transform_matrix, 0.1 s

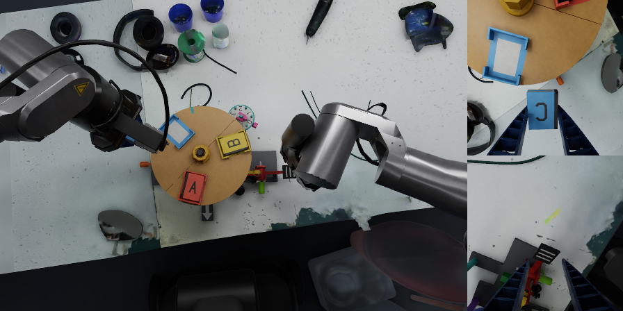R 319 -206 97, 0 2 -100, -90 -43 -1, 47. L 426 138 175, -9 -14 -99, -84 54 0, 39. Camera 241 -57 859, 17 -2 -99, -11 -99 0
right matrix: 0.431 -0.902 -0.001 0.319 -0.902 -0.431 0.015 -0.206 -0.014 -0.006 -1.000 0.097; gripper: 0.047
left matrix: -0.533 -0.841 -0.087 0.426 -0.830 0.540 -0.140 0.138 0.164 -0.003 -0.986 0.175; gripper: 0.039

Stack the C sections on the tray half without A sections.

right matrix: 0.431 -0.902 -0.001 0.319 -0.902 -0.431 0.016 -0.206 -0.014 -0.006 -1.000 0.097; gripper: 0.046
left matrix: -0.571 -0.816 -0.091 0.430 -0.806 0.578 -0.128 0.130 0.157 0.001 -0.988 0.187; gripper: 0.028
